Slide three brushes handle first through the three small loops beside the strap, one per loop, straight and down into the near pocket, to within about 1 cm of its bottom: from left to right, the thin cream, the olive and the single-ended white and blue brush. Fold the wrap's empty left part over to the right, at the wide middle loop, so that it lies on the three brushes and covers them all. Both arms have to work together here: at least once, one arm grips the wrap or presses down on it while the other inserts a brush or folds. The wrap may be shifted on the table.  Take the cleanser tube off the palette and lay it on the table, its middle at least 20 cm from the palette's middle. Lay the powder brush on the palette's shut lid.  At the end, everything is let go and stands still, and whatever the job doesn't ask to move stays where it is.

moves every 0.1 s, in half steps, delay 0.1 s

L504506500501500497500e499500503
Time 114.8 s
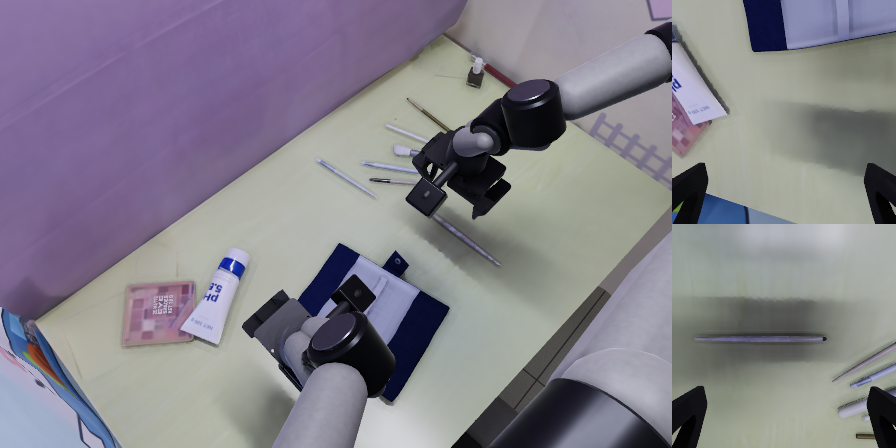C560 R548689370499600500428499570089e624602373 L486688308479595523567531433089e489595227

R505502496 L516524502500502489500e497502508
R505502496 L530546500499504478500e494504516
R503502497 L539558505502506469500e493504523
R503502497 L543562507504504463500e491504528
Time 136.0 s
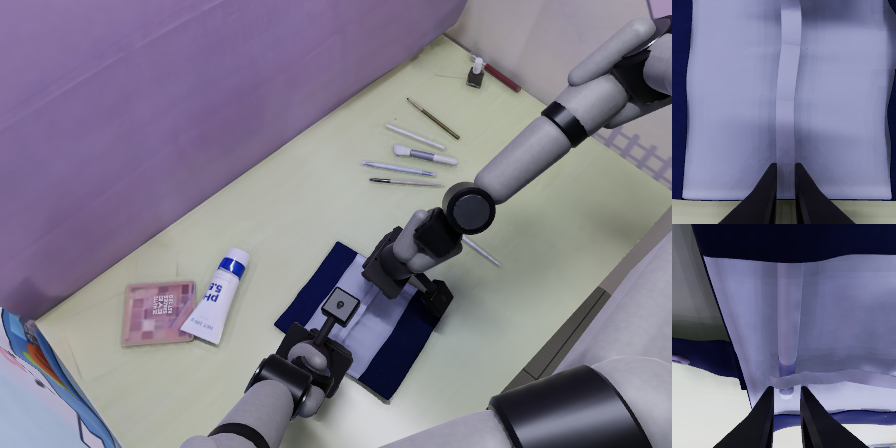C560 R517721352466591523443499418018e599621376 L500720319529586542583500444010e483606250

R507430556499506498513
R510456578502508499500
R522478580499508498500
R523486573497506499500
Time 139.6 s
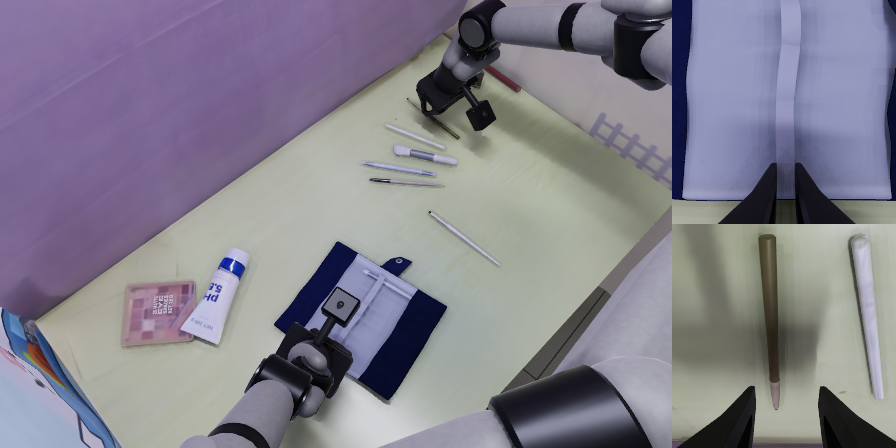C560 R550715440485597520424502434035e595618378 L500720319529586542583500444010e483606250

R493504503
R493504505
R495504502
R493502499
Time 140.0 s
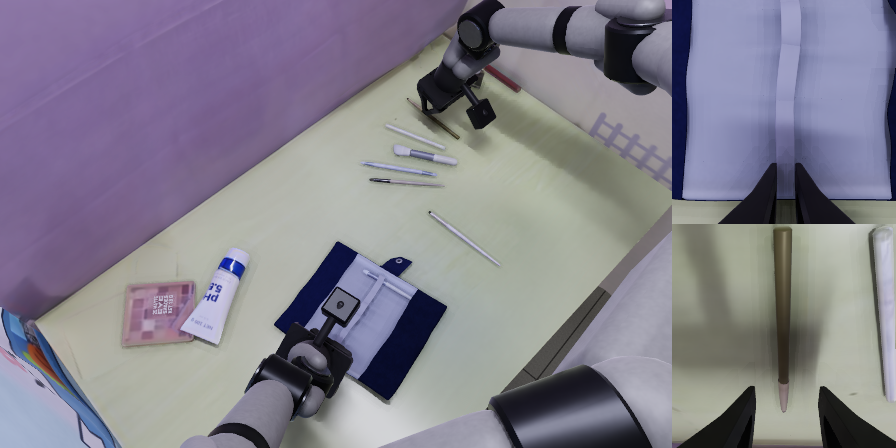C560 R550717442485597520425502434035e593619378 L500720319529586542583500444010e483606250

R492500497
R492496497
R492496497
R493496499
R495496498
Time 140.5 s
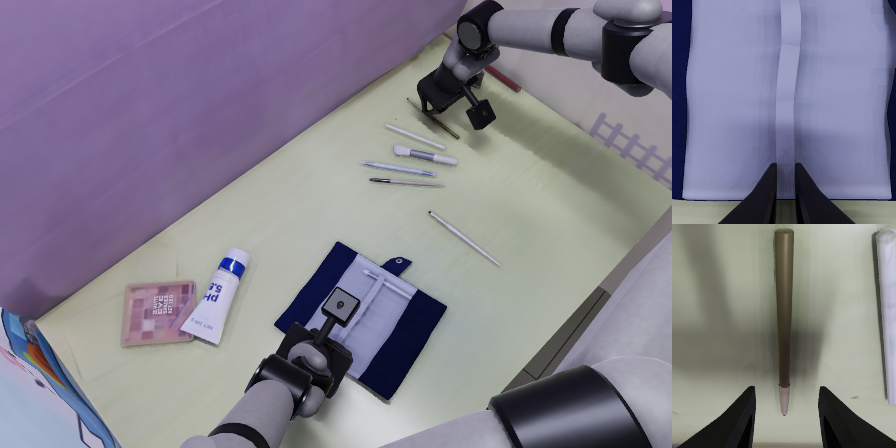C560 R550717442485597519425501434035e593620378 L500720319529586542583500444010e483606250

R493496499
R496498500
hold
hold
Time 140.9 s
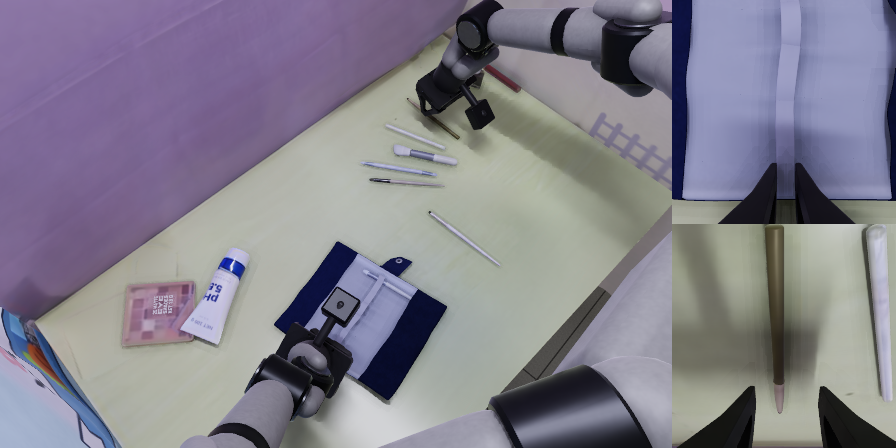C560 R549717441484597519425500434035e592620378 L500720319529586542583500444010e483606250

hold
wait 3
R500510509499510498493
R498518516499518498493
R496524511499516498495
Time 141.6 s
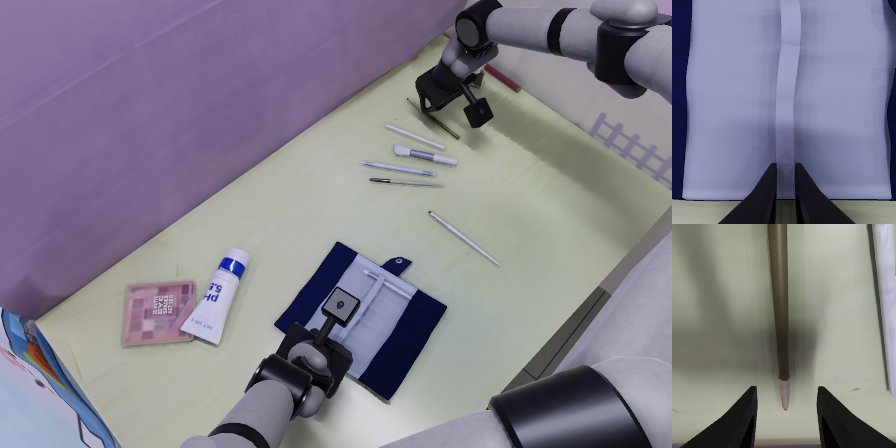C560 R549717443484597519422500438031e590621377 L500720319529586542583500444010e483606250

R495528498497508497500
R498524496
R498520496e500520500
R498520495e507520501
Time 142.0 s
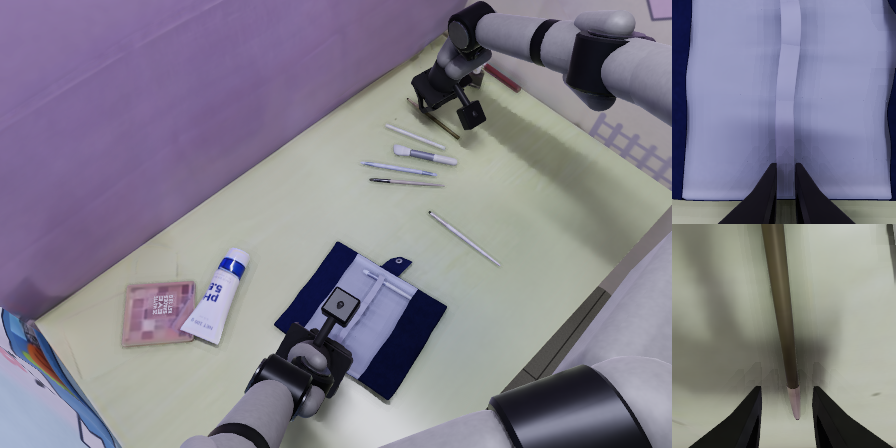C560 R549720445487597520418500443028e584625376 L500720319529586542583500444010e483606250

R501516497
R504514500
R500514500
R496514495
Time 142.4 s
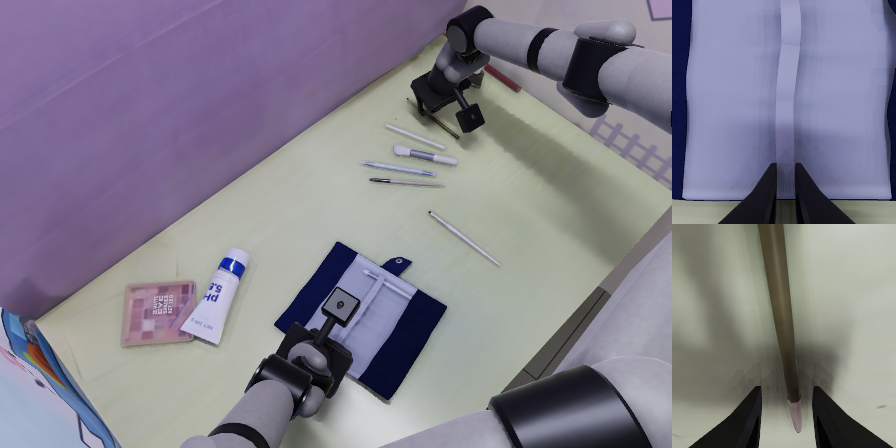C560 R549722445487597520418501443028e585628376 L500720319529586542583500444010e483606250

R499514494e513514501
R503508497e514508502
R501506497
R504504500
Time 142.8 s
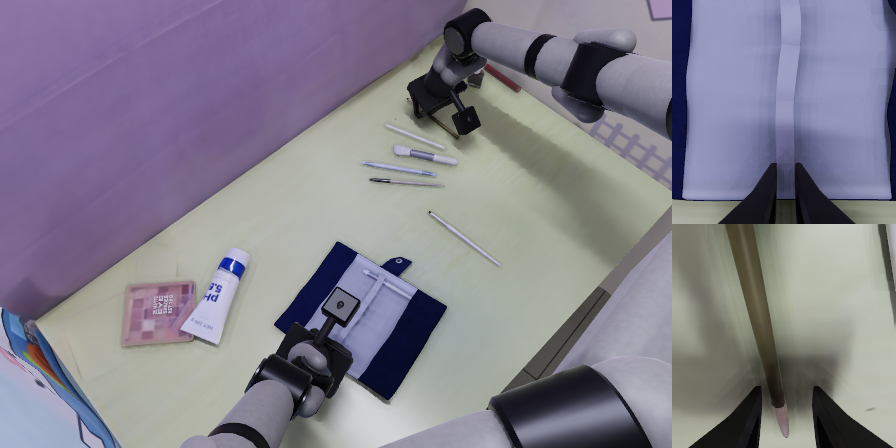C560 R547723444485597518418498442028e585630376 L500720319529586542583500444010e483606250

R505502502
R505502502
R505502502
R505502502
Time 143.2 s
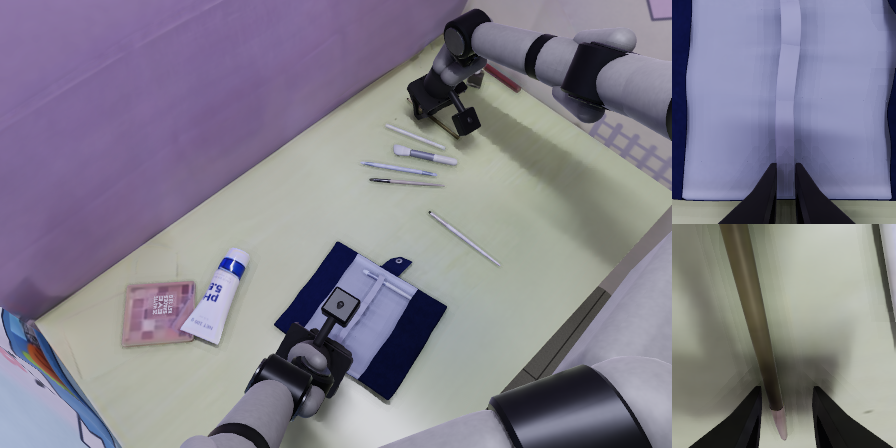C560 R547723444485597518418498442028e585630376 L500720319529586542583500444010e483606250

R505502502
R505502502
R503502501
R503502503
R503502501
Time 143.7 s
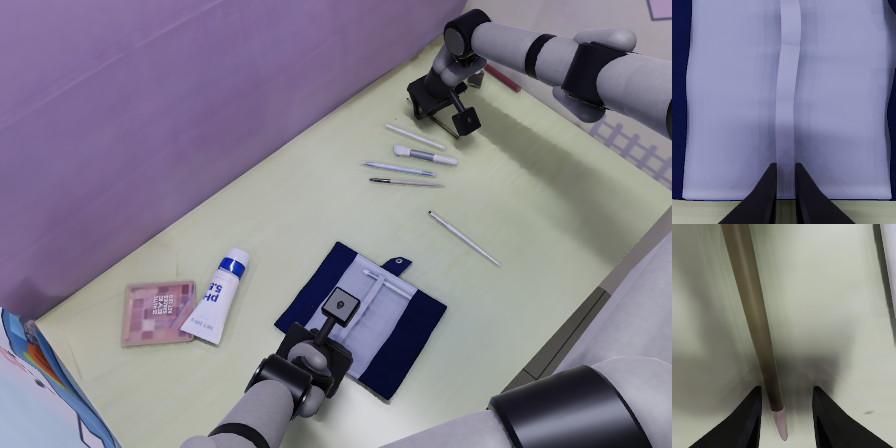C560 R547724444485597518418498442028e585630376 L500720319529586542583500444010e483606250

R504504500
hold
hold
R504504498
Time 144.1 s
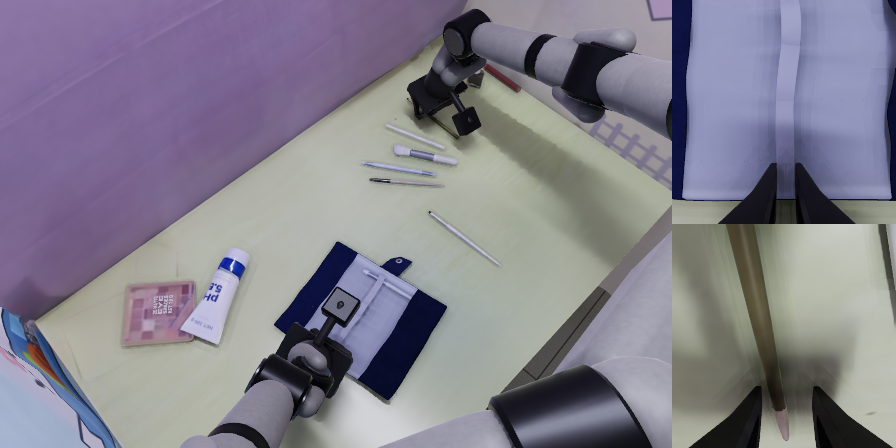C560 R547724444486597518418499442028e585630376 L500720319529586542583500444010e483606250

R504504498
R504502498
R502500499
R502498499501500502472
R499498498501498502472e510498502
R493498494498498501485
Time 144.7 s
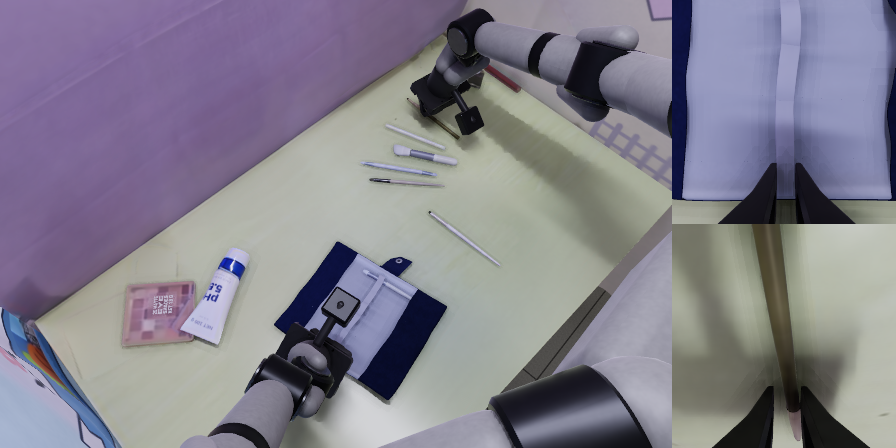C560 R549724445486597520418500443011e586630377 L500720319529586542583500444010e483606250

R484498494498498501494
R485500491498500501494
R489500494499500503494
R493498499
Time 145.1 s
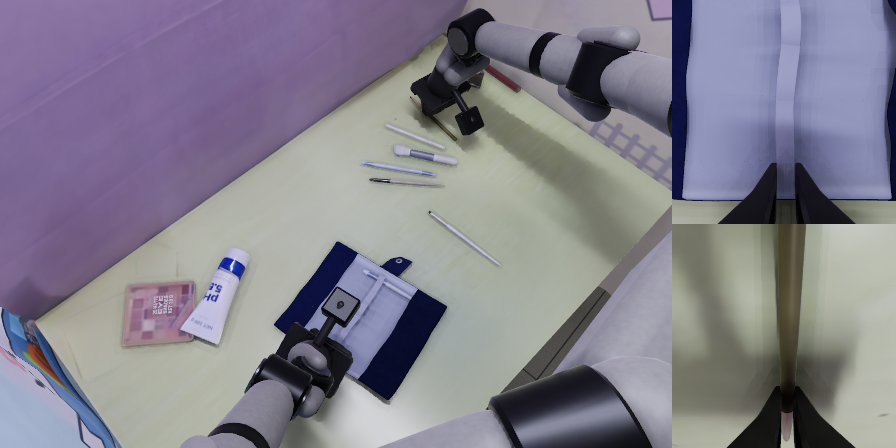C560 R549724445486597520418500443007e587630377 L500720319529586542583500444010e483606250

hold
hold
hold
hold
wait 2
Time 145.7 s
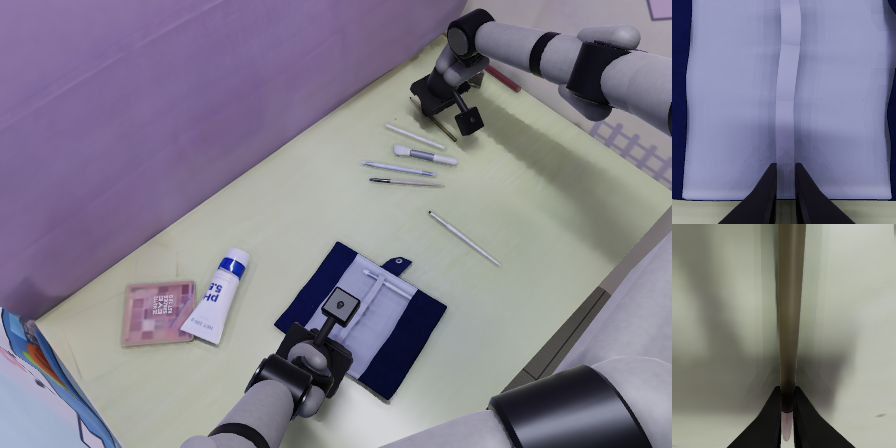C560 R549724445486597519418500443007e587629377 L500720319529586542583500444010e483606250

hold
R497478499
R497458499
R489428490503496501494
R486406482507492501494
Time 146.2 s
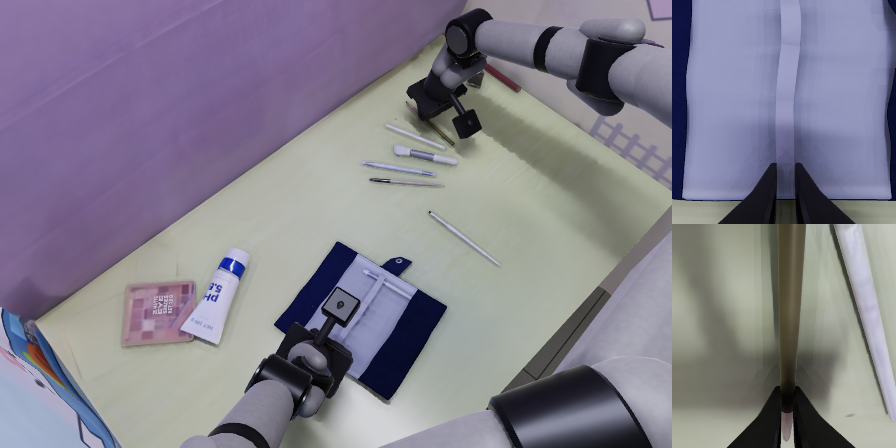C560 R546721440485597517419498441007e590626377 L500720319529586542583500444010e483606250

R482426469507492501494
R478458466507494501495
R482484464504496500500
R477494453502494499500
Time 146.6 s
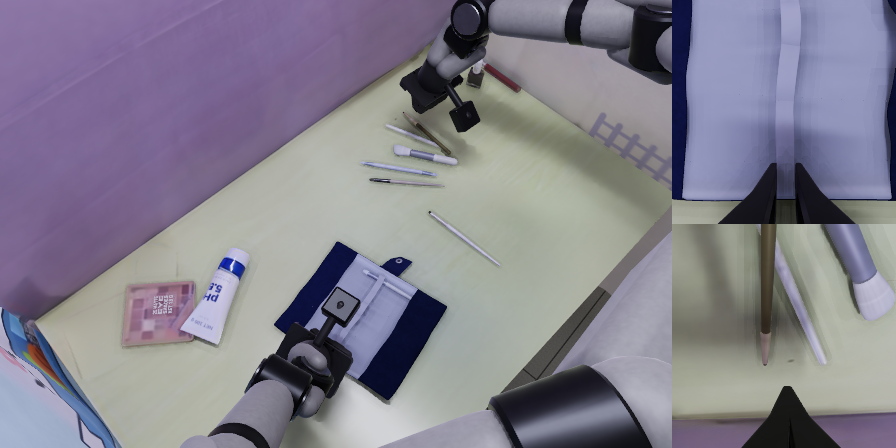C560 R540709432482597519423498437000e600616378 L500720319529586542583500444010e483606250

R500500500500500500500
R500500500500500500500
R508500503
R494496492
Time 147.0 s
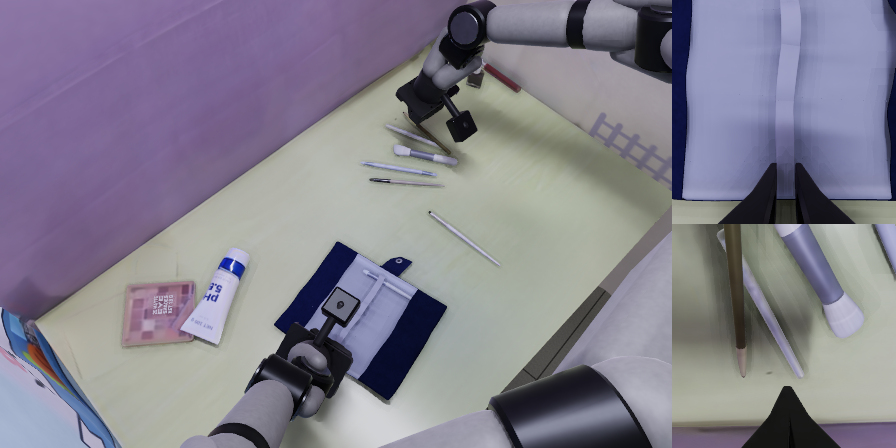C560 R538710428482597518424498435000e601615378 L500720319529586542583500444010e483606250

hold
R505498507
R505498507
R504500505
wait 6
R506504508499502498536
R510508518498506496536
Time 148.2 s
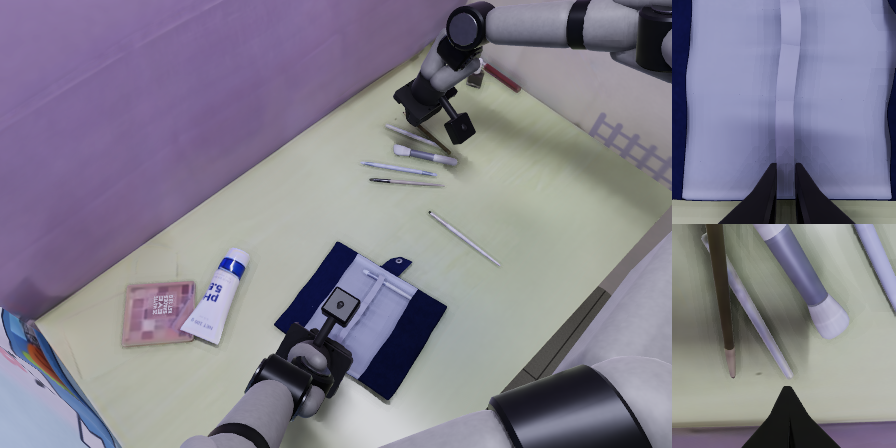C560 R537710428482597518424498435004e601615378 L500720319529586542583500444010e483606250

R517514523496510495528
R512516517492508497508
R509516511492506497500
R504516505493504499500
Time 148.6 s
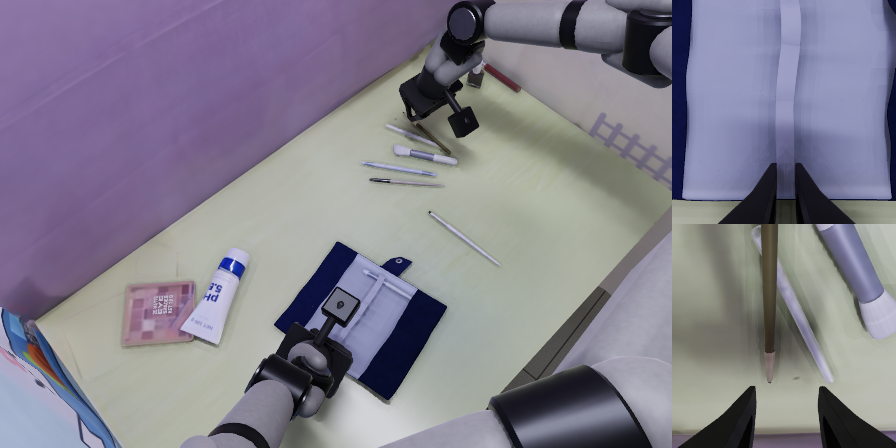C560 R542712434488597519420501440034e598617378 L500720319529586542583500444010e483606250

R498514501494502501500
R497512499494502501500
R499510498494502501500
R499510498
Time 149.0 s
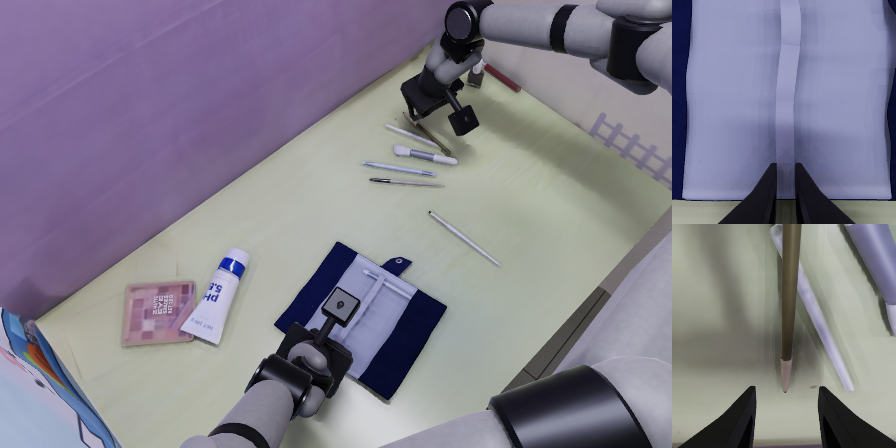C560 R544715436490598517418502442034e595620378 L500720319529586542583500444010e483606250

R499508498496502500500
R501510497
R498508496
R498506495
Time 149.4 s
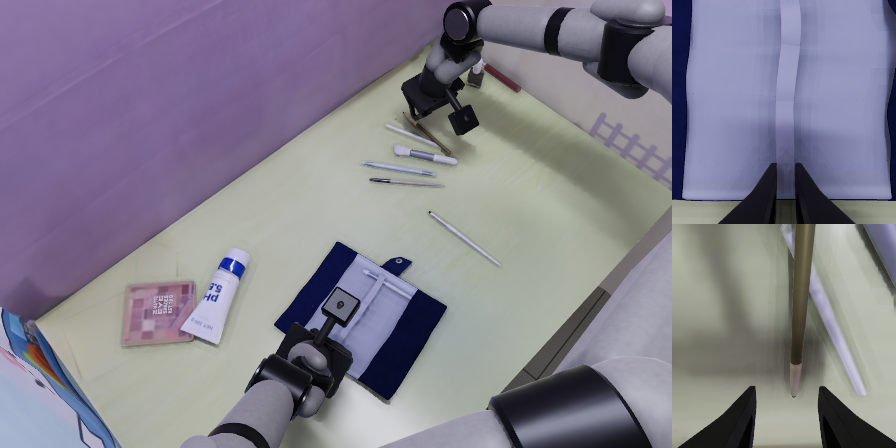C560 R545716437491598517418503443034e593621378 L500720319529586542583500444010e483606250

R496502491
R494500492
R497500493
R497500493
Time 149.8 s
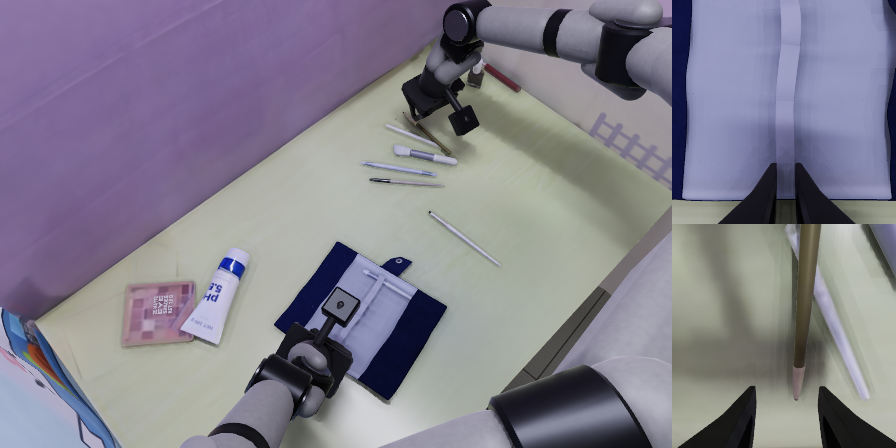C560 R545716437491598517418503443034e592621378 L500720319529586542583500444010e483606250

R495500493
R497500497
hold
hold
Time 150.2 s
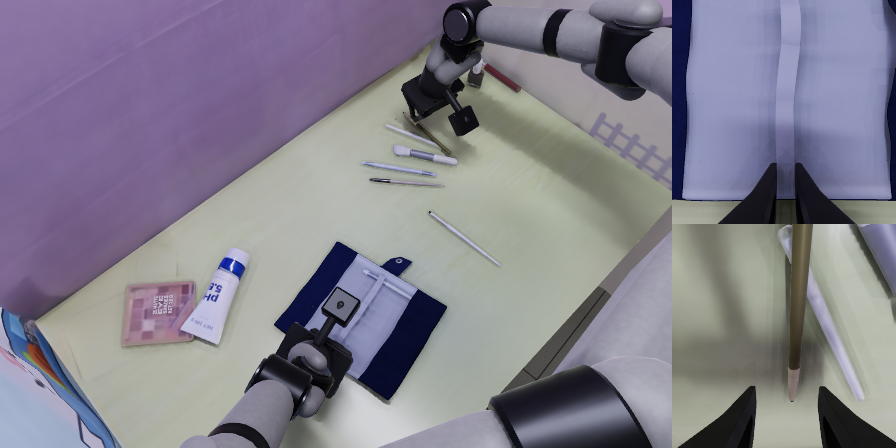C560 R544716437490598516418501443034e592621378 L500720319529586542583500444010e483606250

hold
hold
hold
R499514498497502499488
R497522499497502499488
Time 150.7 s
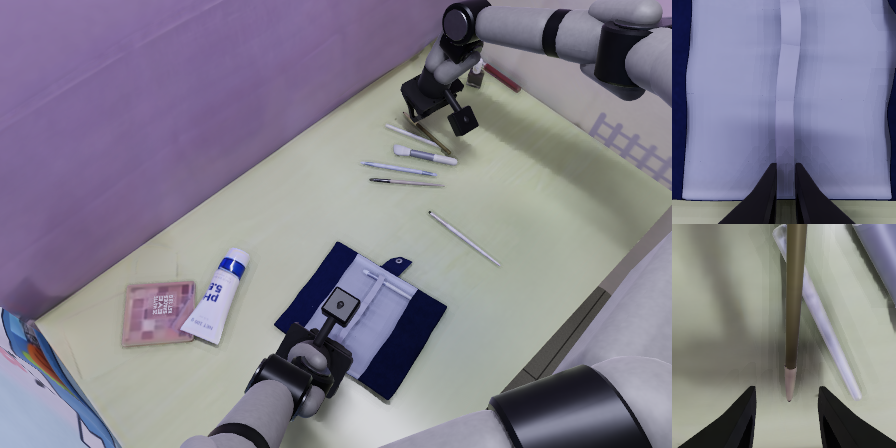C560 R544717437490598515418501443032e592622378 L500720319529586542583500444010e483606250

R494522496498500501492
R493520494
R496514502
R497512503
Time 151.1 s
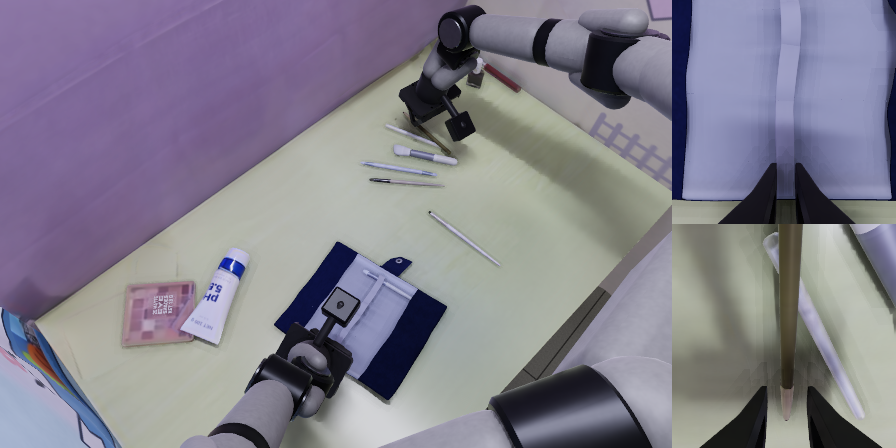C560 R544720436490599514417500444022e589625377 L500720319529586542583500444010e483606250

R495512502
R494510501
R496510500
R498510501
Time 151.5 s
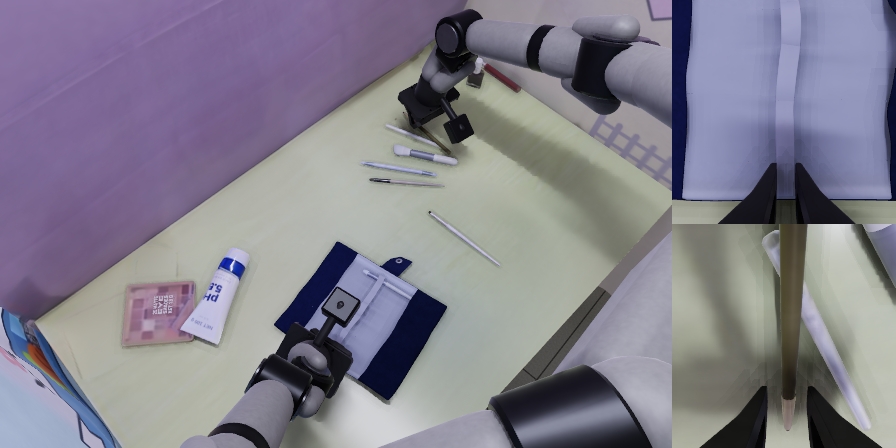C560 R543723437490599514417500444022e587626377 L500720319529586542583500444010e483606250

R499510503
R499506503
R496504502
hold
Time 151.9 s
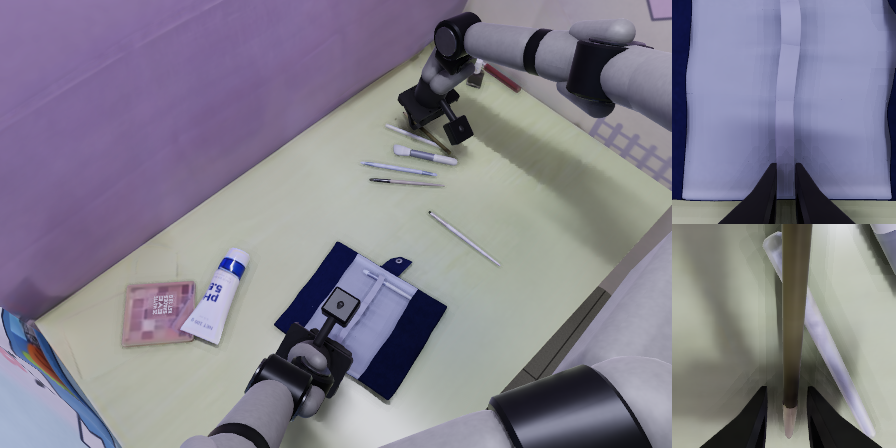C560 R543724437490599514417500444022e586627376 L500720319529586542583500444010e483606250

R497504499
hold
hold
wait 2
R500502500502500499478
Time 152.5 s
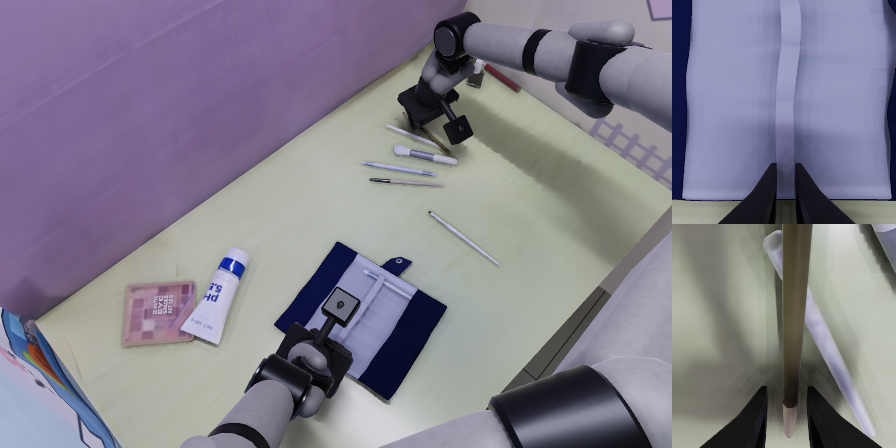C560 R543724437491599514417500444022e585627376 L500720319529586542583500444010e483606250

R500502500500500500478
R497502499500500500490
R498502496499500498494
R501502497500500500494
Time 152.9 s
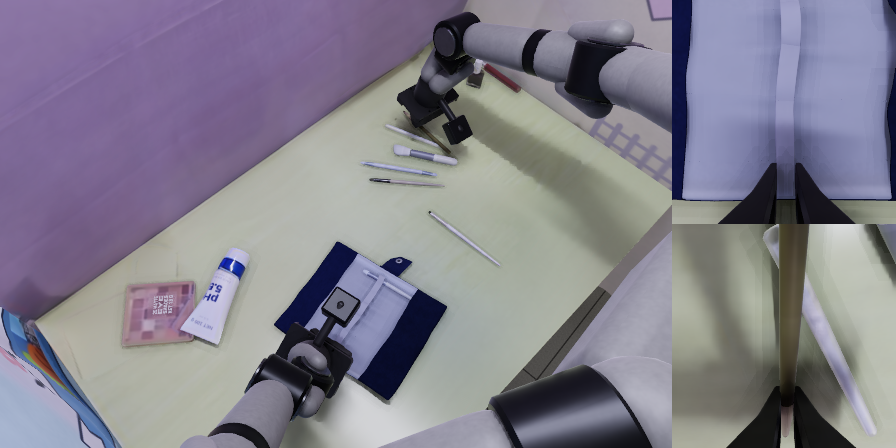C560 R543724437490598515417500444007e585627376 L500720319529586542583500444010e483606250

R499502498500500500494
hold
R503500503
hold
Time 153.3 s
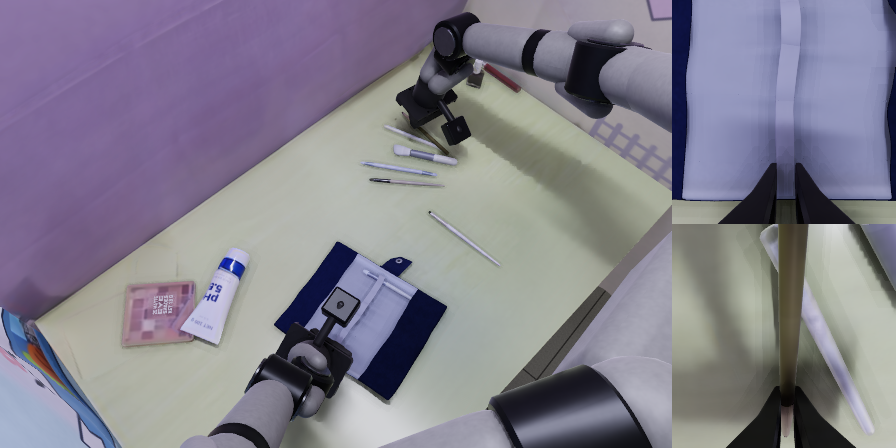C560 R542724437489598514417499444007e585627376 L500720319529586542583500443010e483606250

R504502500
R504502500
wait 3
R502480499
R499460498
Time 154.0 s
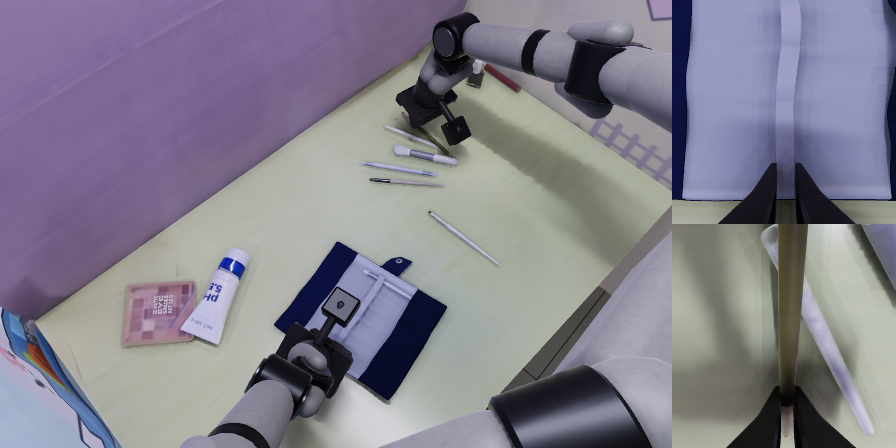C560 R542724436489599513417499444007e586626376 L500720319529586542583500443010e483606250

R485428487505494502494
R471402478509490505494
R462422464510490507494
R464456463511492504494
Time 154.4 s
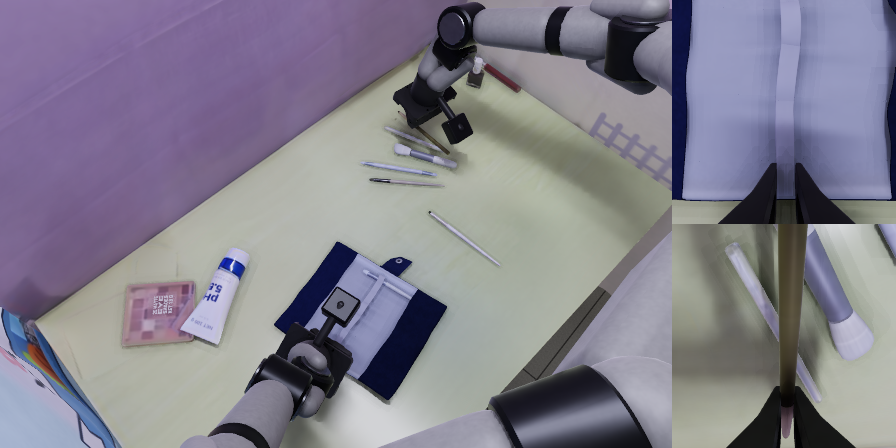C560 R538713429487598514420498440007e595619378 L500720319529586542583500443010e483606250

R473484457505492502494
R470492452505492502494
R460488450506492504494
R457484447506492504494
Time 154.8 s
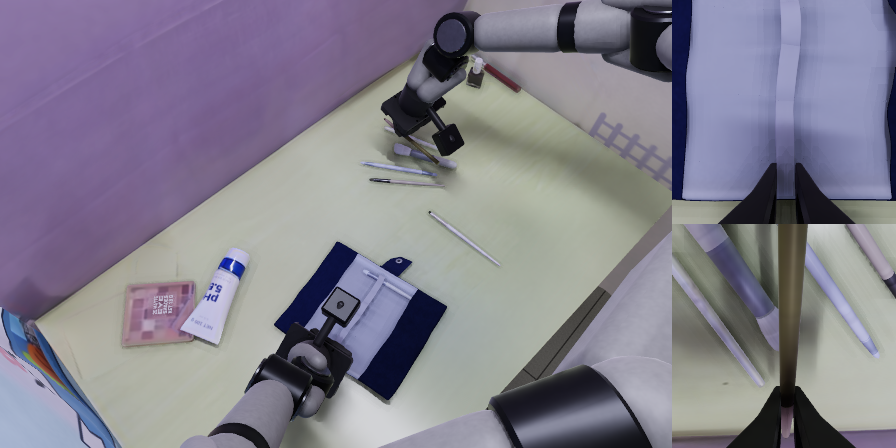C560 R531710419484597516424498435007e599614378 L500720319529586542583500443010e483606250

R457486447507492506494
R457488447507492506494
R459490446506492504494
R458488444506490504494
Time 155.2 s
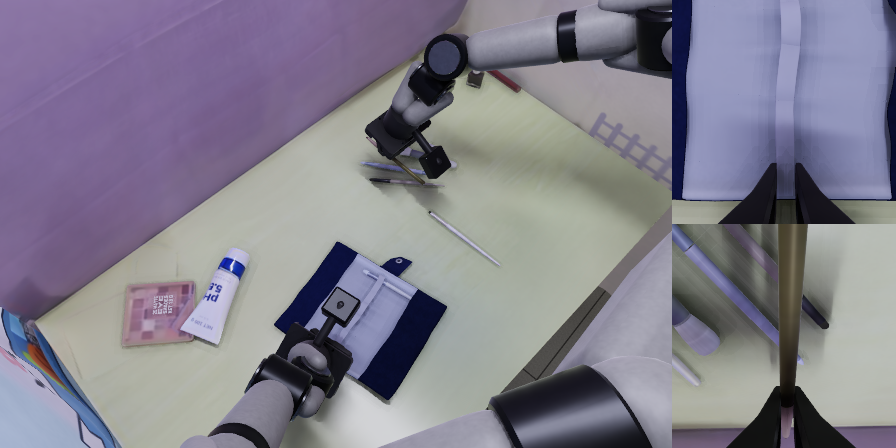C560 R523709408480596518428498431007e600613378 L500720319529586542583500443010e483606250

R455488441506490504494
R451488438504490505494
R451490438504490505494
R452490440506492504494
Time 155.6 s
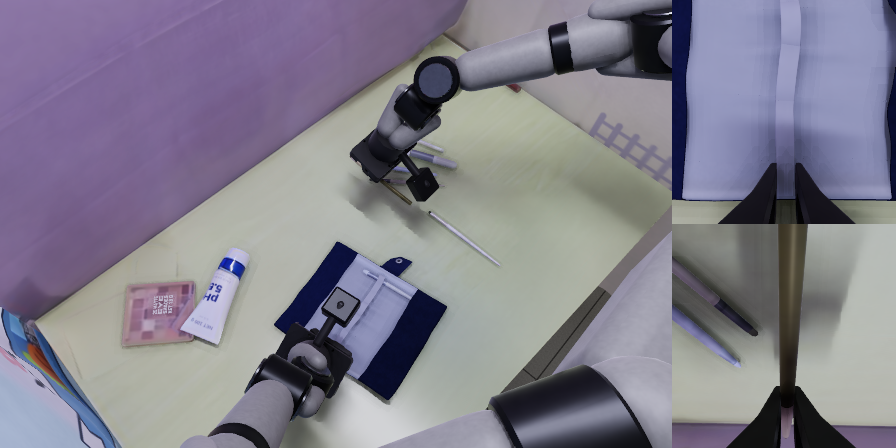C560 R515708396476595520432498427007e599614378 L500720319529586542583500443010e483606250

R454490440506492504494
R452490436504490505494
R455492437504490505494
R456492439504490505494
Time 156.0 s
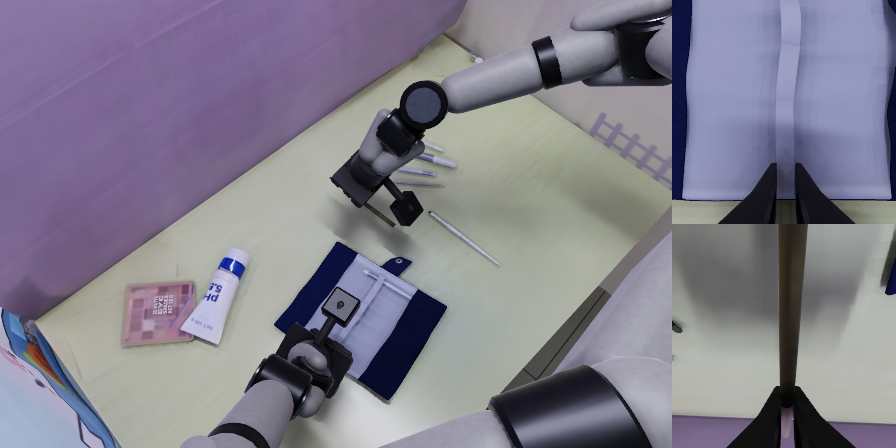C560 R506707384473594521436499423007e595616377 L500720319529586542583500443010e483606250

R455496437506490504494
R455500437506490504494
R456502434503490503494
R467520449503494501494
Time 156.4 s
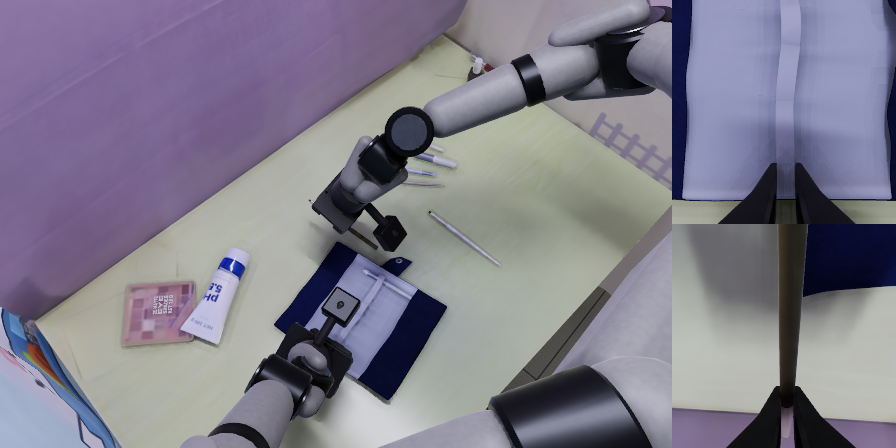C560 R498707372469593522441499419007e590619376 L500720319529586542583500443010e483606250

R476536465
R490536482
R496532491
R495526498
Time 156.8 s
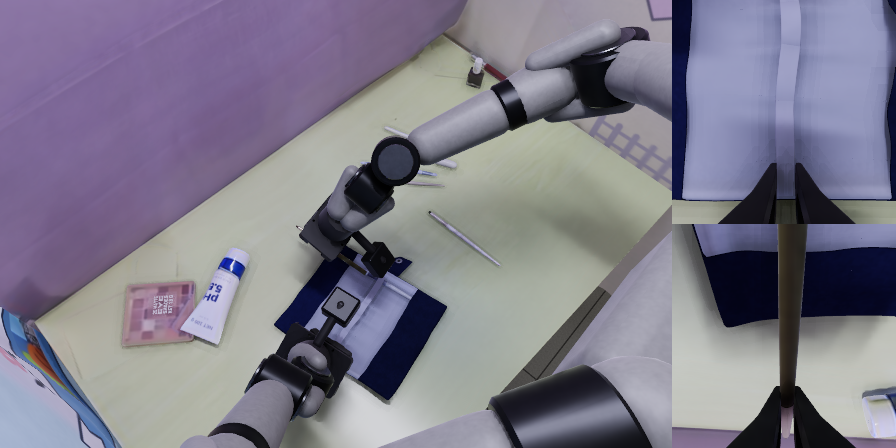C560 R493713365468592521443499418007e585625374 L500720319529586542583500443010e483606250

R494526496
R496522491e489504494
R496516495e489500496
R495510498
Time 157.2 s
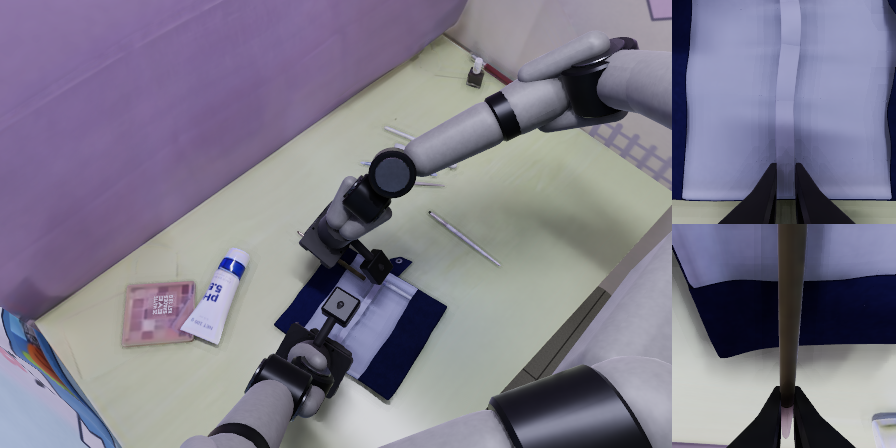C560 R494719364470593523442501418007e583628373 L500720319529586542583500443010e483606250

R490500498
R494500496
R498502496
R502504495
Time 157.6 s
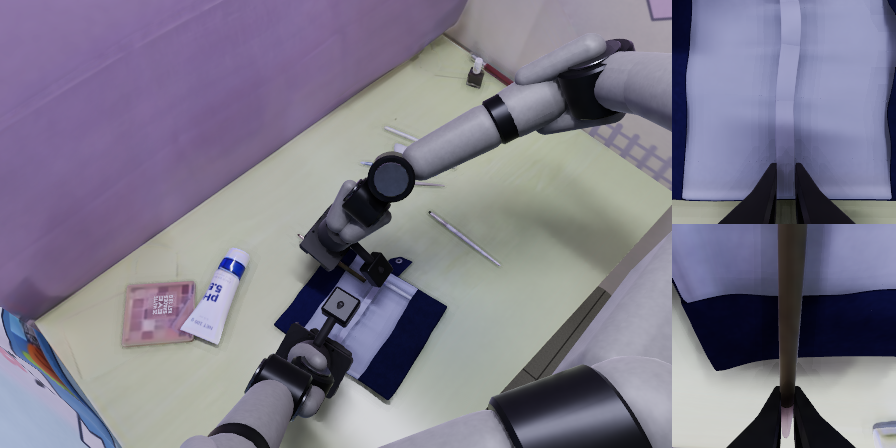C560 R493720364470592523442501419007e582628373 L500720319529586542583500443010e483606250

R506506493
R506506493
R503504492
R501502497
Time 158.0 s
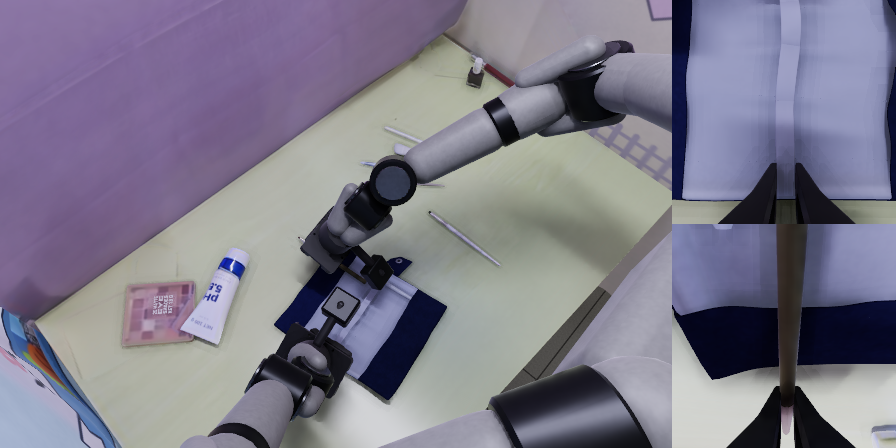C560 R494721364469592523442501419007e583628373 L500720319529586542583500443010e483606250

hold
hold
hold
hold
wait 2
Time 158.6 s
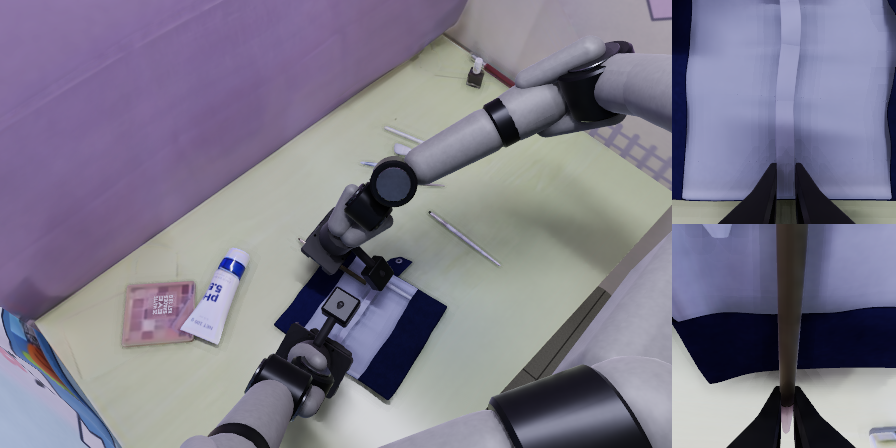C560 R494721363469592523442501418007e583629373 L500720319529586542583500443010e483606250

R504500500
R508502499
R510502498
R507498497
R507498495
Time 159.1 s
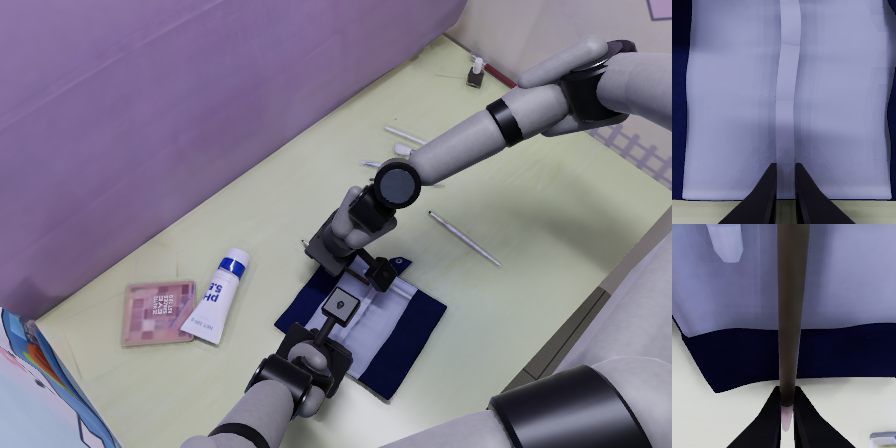C560 R495722363469592523443501418007e584628373 L500720319529586542583500443010e483606250

R508496494
R507496497
R510498498
R508496499
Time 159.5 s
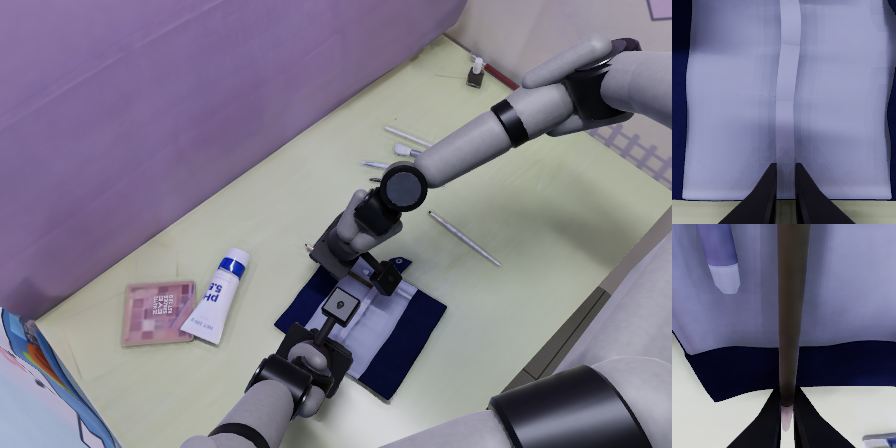C560 R497722361468592521443499418007e585628373 L500720319529586542583500443010e483606250

R508496499
R508496499
R505498502
R502498504
